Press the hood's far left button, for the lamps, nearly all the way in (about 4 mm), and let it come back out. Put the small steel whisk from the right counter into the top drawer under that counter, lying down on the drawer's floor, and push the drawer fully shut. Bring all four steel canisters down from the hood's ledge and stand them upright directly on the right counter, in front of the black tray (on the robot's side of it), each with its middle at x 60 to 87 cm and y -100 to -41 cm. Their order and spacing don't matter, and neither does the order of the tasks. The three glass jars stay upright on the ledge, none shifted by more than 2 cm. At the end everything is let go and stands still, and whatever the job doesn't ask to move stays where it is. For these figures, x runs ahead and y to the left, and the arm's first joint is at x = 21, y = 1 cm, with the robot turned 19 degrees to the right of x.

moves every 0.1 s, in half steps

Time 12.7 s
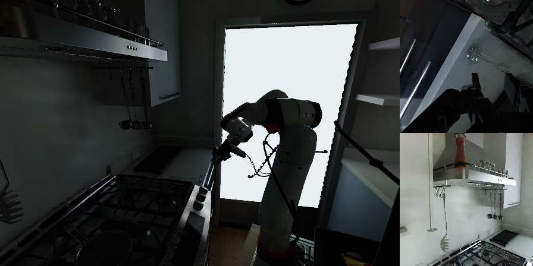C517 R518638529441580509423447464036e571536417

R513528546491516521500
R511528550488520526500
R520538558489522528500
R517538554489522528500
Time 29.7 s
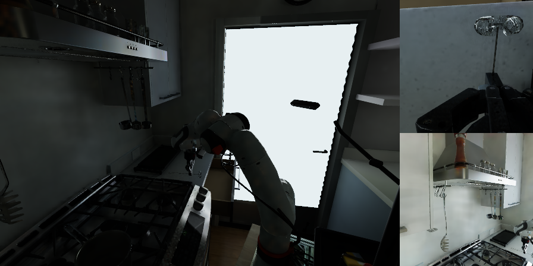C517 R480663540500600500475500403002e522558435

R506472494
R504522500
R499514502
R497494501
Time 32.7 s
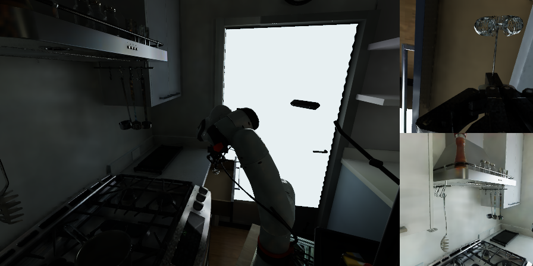C517 R523659551500600500400500508002e529555438

R533532507500530500498
R535554508500518500498
R524546506500510500498
R508546505
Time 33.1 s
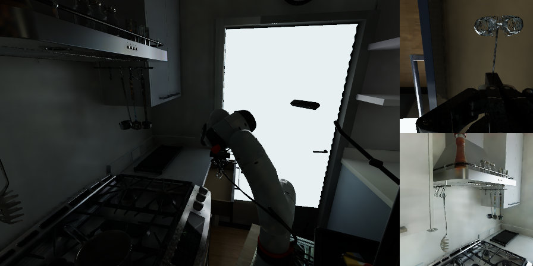C517 R529668552500600500402500520002e527558441

R493550500
R502574501
R505582503
R498572503
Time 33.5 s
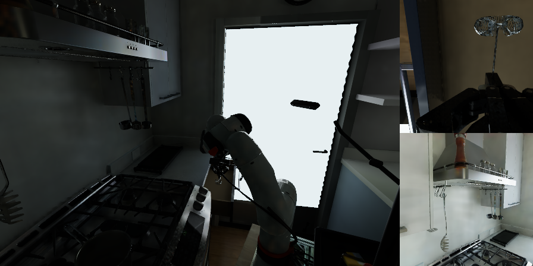C517 R529682552500600500402500520002e524563445

R496568502
R501572503
R499572502
R498572503
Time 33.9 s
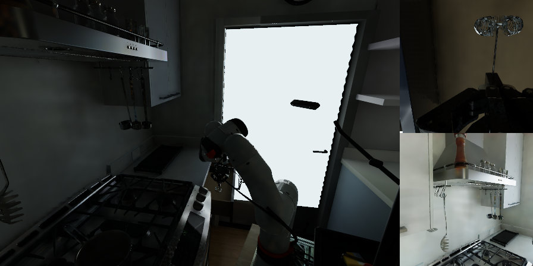C517 R529696552500600500402500520002e522570450

R496570502
R498566503
R498556503
R498544503
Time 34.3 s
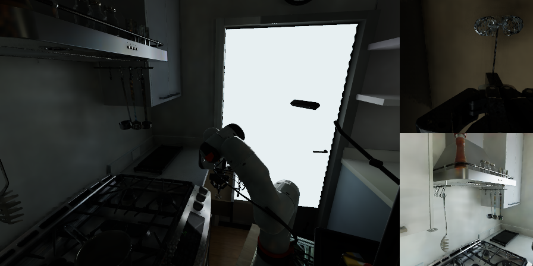C517 R529709552500600500402500520002e521577455

R496534502
R497528501
R496524502
R499518502
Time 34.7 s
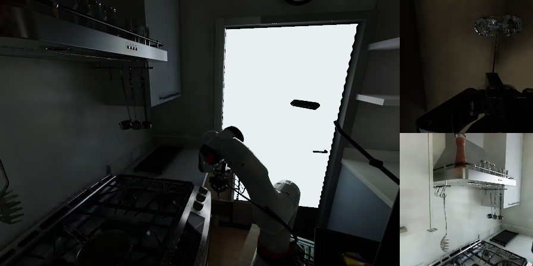C517 R529715552500600500402500520002e521580457

R499516502
R499512502
R498514503
R498516503
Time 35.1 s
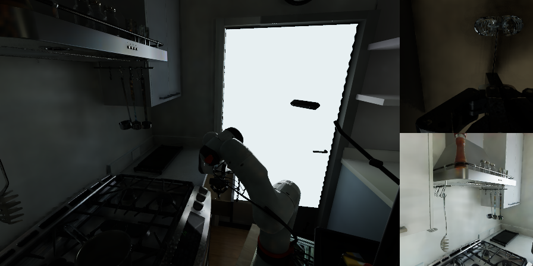C517 R529717552500600500402500520002e521582458

R497514501
R497508501
hold
hold
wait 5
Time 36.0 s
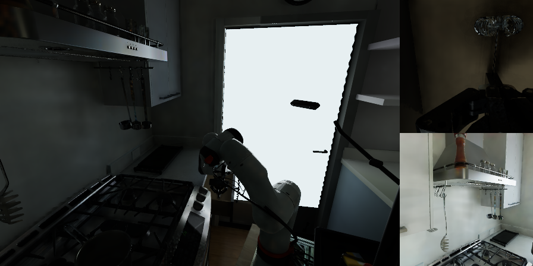C517 R529718552500600500402500520002e521583458

R500502500500500500518
R500502500500500500518
R500502500500500500515
R500498500500500500506
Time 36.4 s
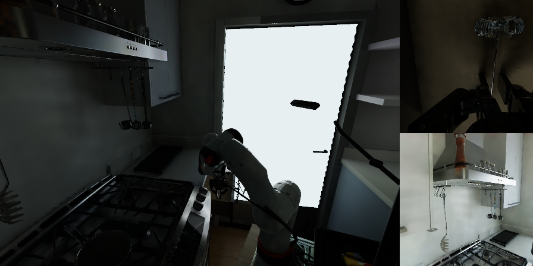C517 R529719552500600500402500520020e521582458

hold
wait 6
R500452500
R500406500
R498374496
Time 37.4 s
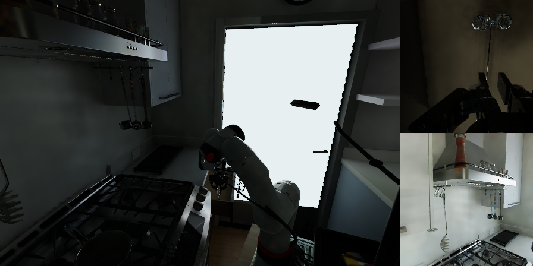C517 R529706553500600500402500520020e522576455

R500382496
R511398498
R516396498
R533416497502500511480
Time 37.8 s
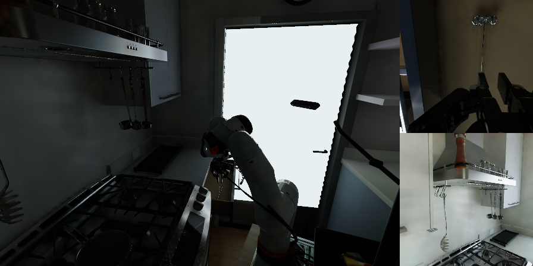C517 R531684552499600500402499520018e528563448

R543442499505500522480
R558476502507500530484
R553486506508500536493
R553494506508500539500
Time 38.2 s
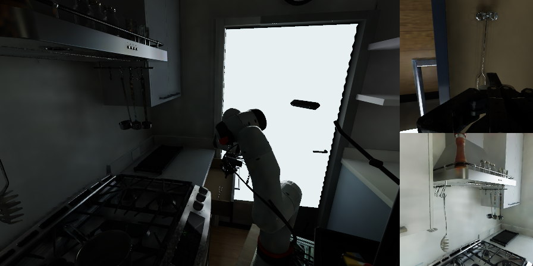C517 R542677553477597504405476520000e540555448

R563498505508500539500
R565500506509500537500
R562498507509498537500
R558500506509498537500
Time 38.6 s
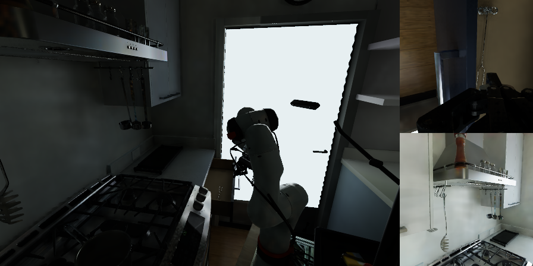C517 R556677553452587510415451517000e553555453

R557502508508500539500
R549508508508500539500
R541510507509500537500
R541518507509500537500
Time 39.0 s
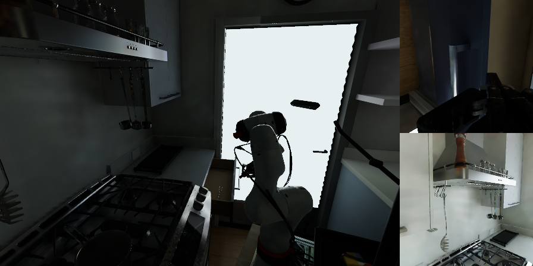C517 R566678553430570514431429514000e565560460

R544526505508500536500
R541534503507500538500
R533534505509500537500
R516534505508500536500
